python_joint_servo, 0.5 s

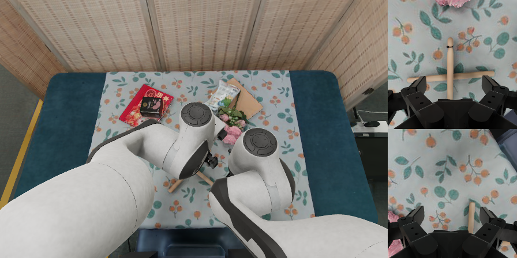R joints 14 -14 0 -163 0 148 101, 349 -159 132, 0 0 -100, -75 67 0, 85. L joints -31 9 -3 -136 -3 146 -32, 422 -43 125, 0 -4 -100, -71 -70 3, 85. Camera 201 -24 878, 40 0 -92, -3 -100 -1
right.servo_j([0.249, -0.246, 0.009, -2.838, -0.001, 2.584, 1.771])
right.gripper.move(0.085)
left.servo_j([-0.546, 0.159, -0.053, -2.366, -0.047, 2.545, -0.552])
left.gripper.move(0.085)

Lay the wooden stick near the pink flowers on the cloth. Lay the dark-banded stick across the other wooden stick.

right.servo_j([0.249, -0.243, 0.009, -2.833, -0.001, 2.584, 1.771])
left.servo_j([-0.553, 0.122, -0.042, -2.364, 0.011, 2.484, -0.588])
